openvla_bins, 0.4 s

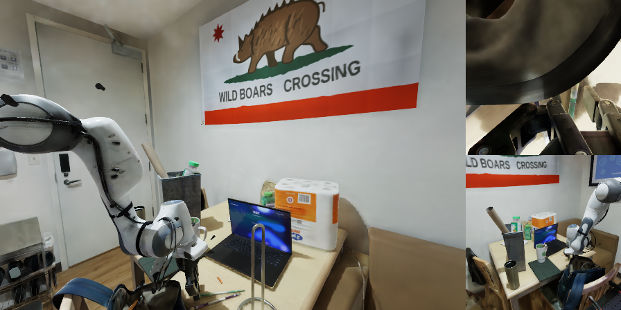R -129 490 662, 21 97 13, -12 -11 99, 31. Camera 582, -2 -99 -12

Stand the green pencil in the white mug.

127 128 128 128 128 128 87
